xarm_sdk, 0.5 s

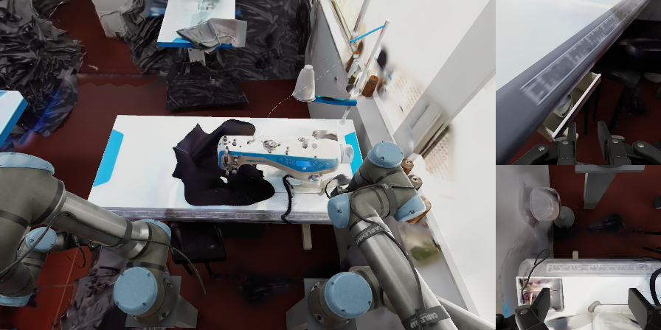R 289 -359 193, -1 0 -100, 0 100 0, 88. L 259 550 -50, 44 -63 -64, -82 -57 0, 29. Camera -128 -1 1083, 54 -1 -84, 1 -100 2
right.set_servo_cartesian([288.9, -359.1, 193.3, 179.9, -0.4, -179.8])
right.set_gripper_position(850)
left.set_servo_cartesian([258.6, 550.4, -49.9, 179.8, -50.3, -55.1])
left.set_gripper_position(280)

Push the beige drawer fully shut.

right.set_gripper_position(849)
left.set_servo_cartesian([274.7, 551.3, -50.0, 180.1, -50.2, -55.3])
left.set_gripper_position(282)
